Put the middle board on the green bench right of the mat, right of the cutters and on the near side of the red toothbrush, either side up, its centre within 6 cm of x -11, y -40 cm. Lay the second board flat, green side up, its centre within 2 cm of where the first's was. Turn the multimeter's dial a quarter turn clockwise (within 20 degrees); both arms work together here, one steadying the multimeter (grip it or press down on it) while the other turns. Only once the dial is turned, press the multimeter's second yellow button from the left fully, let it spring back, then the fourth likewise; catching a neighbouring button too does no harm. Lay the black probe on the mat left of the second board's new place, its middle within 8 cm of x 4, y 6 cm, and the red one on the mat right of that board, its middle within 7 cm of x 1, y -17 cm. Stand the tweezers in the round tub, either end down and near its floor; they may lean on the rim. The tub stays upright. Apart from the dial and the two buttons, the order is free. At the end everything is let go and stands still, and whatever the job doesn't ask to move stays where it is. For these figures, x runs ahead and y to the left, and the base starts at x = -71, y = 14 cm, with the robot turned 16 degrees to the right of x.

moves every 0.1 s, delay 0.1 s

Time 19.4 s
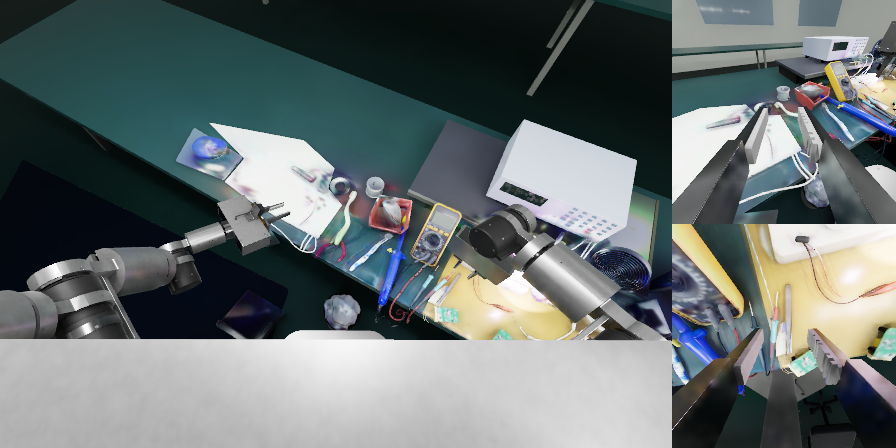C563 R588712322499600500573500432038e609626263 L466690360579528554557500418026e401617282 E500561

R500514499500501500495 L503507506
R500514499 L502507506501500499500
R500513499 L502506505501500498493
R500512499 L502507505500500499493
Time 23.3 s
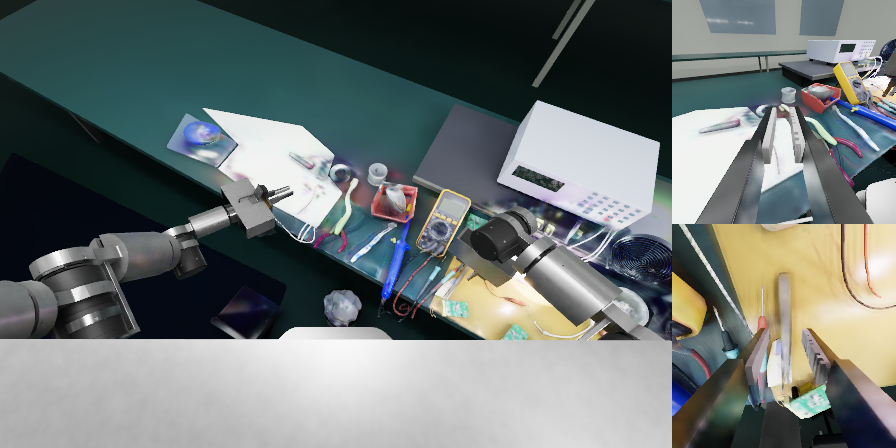C562 R588712322500600500572500431028e608626263 L470679371581522555556499417012e401613289 E500561

R501502500
R501502500500499500492
R502502501500499500492
R502502501
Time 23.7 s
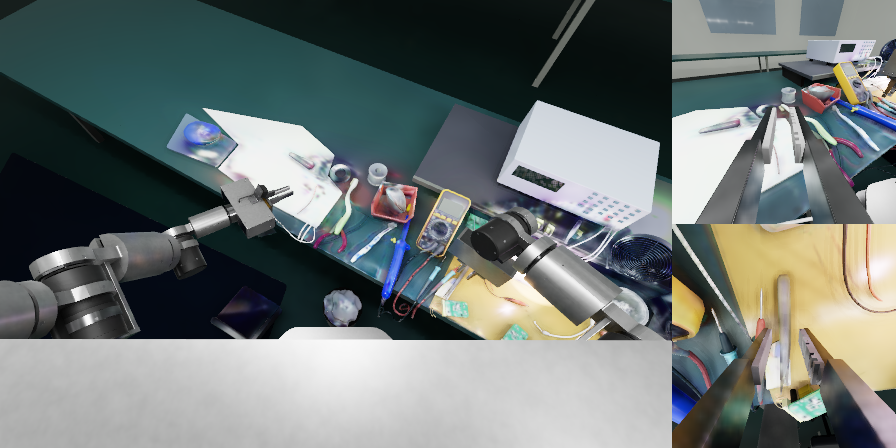C562 R588713323500600500573500432022e608626263 L470679371581522555556499417012e401613289 E500561

R501502501500499500500
R501502501
R502502501
R502502501500499500500
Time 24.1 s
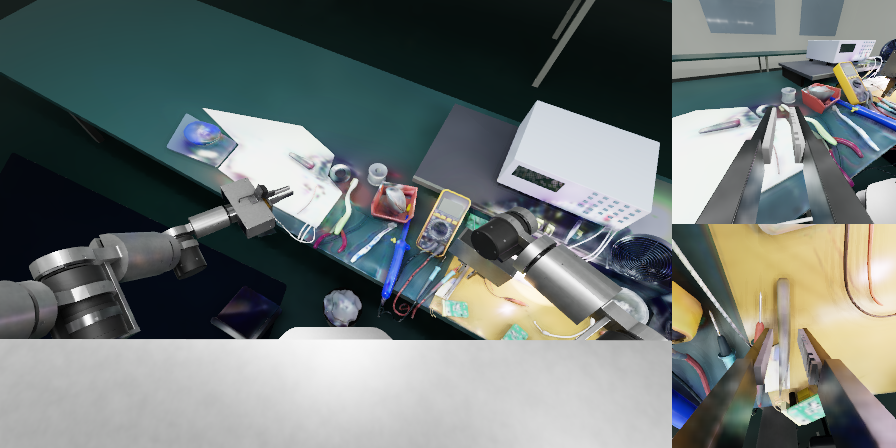C562 R589713323500600500573500432021e608626263 L470679371581522555556499417012e401613289 E500561

hold
R500502500
R500503500
R500503500
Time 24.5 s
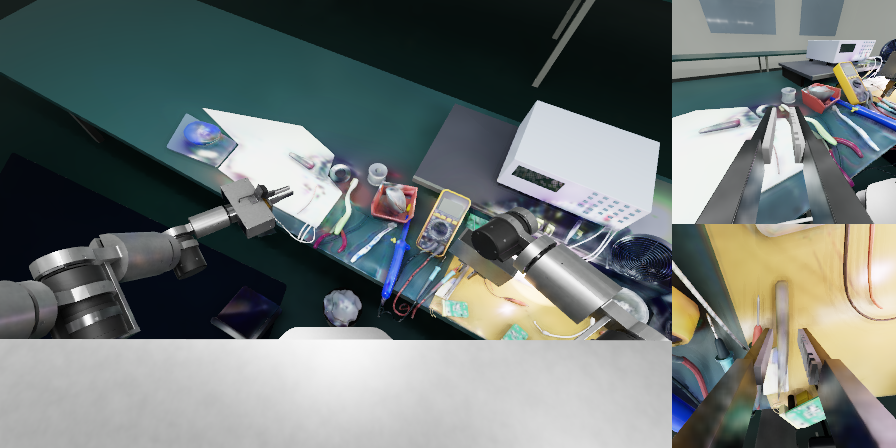C562 R589714323500600500574500433021e608626263 L470679371581522555556499417012e401613289 E500561

R500502500
R500502501
R500502500
R500502500
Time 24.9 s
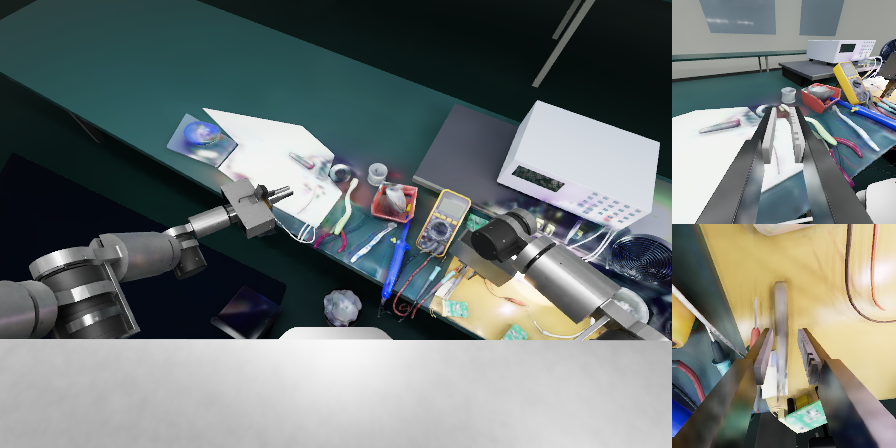C562 R589715323500600500574500433021e608625264 L470679371581522555556499417012e401613289 E500561

R500503500
R500503500
R500502500
R500502500
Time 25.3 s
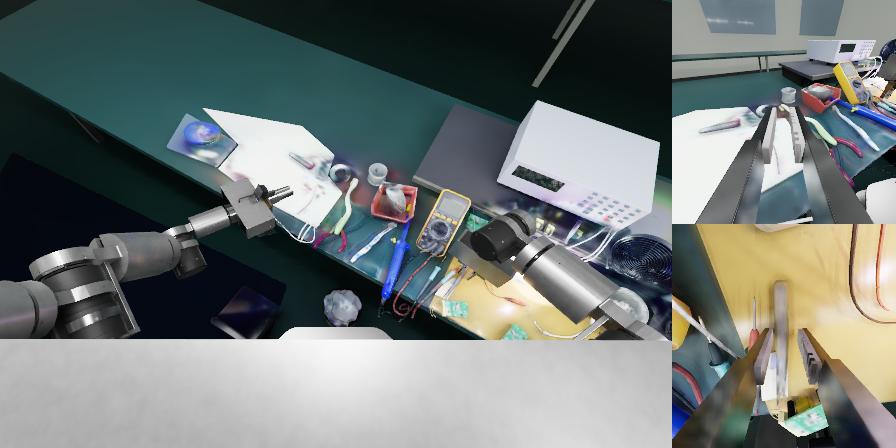C562 R589716323500600500574500433021e608625264 L470679371581522555556499417012e401613289 E500561

R500502501
R500502500
R500502500
R500502500
